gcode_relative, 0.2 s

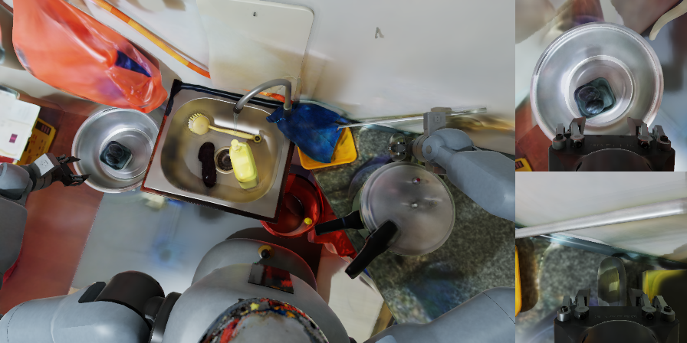R 551 -330 39, 28 4 -96, 23 -97 3, 55. L 267 657 -36, 37 -5 -93, -64 -74 -21, 61. Camera 150 30 1061, 21 5 -98, 23 -97 0

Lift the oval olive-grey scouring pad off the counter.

T1 G91 G1 X0.9 Y-0.9 Z0.1 A0.0 B0.0 C0.0 S55.7
T2 G91 G1 X0.0 Y0.0 Z0.0 A0.0 B0.0 C0.0 S61.8
